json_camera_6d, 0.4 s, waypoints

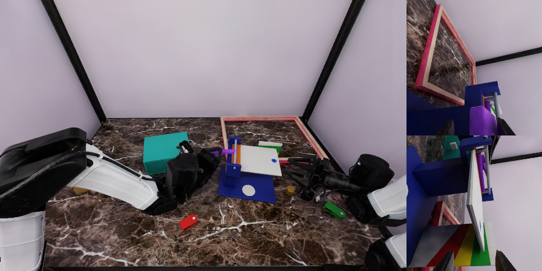R 278 100 559, -86 -28 43, 2 -85 -52, 40. L 45 64 589, 55 -44 71, 27 -71 -65, 42. Camera 581, -1 -76 -65
{"right": {"position": [0.278, 0.100, 0.559], "rotation": [-0.513, 0.437, -0.738, 0.018, -0.855, -0.519], "gripper": 0.040}, "left": {"position": [0.045, 0.064, 0.589], "rotation": [-0.785, -0.557, 0.271, 0.275, -0.705, -0.654], "gripper": 0.042}}

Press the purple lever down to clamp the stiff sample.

{"right": {"position": [0.304, 0.109, 0.560], "rotation": [-0.603, 0.033, -0.797, 0.204, -0.960, -0.194], "gripper": 0.040}, "left": {"position": [0.045, 0.059, 0.585], "rotation": [-0.787, -0.557, 0.266, 0.273, -0.701, -0.659], "gripper": 0.042}}
